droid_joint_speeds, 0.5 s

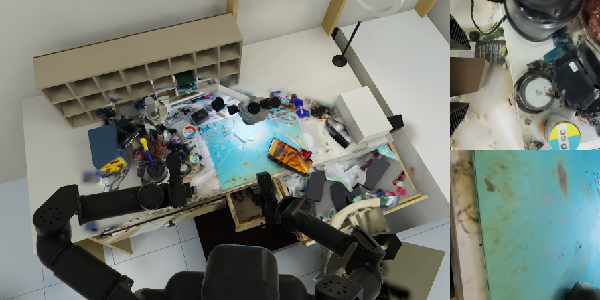R joints -36 -42 67 -104 -78 25 -46, 484 -103 -100, 67 17 -72, 25 -97 0, 65. L joints -105 60 -121 -130 153 2 69, 389 197 42, 25 5 -97, 20 -98 0, 64. Camera 49 40 1222, 41 0 -91, 3 -100 2

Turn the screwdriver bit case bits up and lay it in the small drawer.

[0.05, 0.05, 0.03, 0.11, 0.16, -0.15, 0.08, 0.74, -0.02, -0.01, -0.03, 0.00, 0.01, -0.01, -0.01, 0.32]
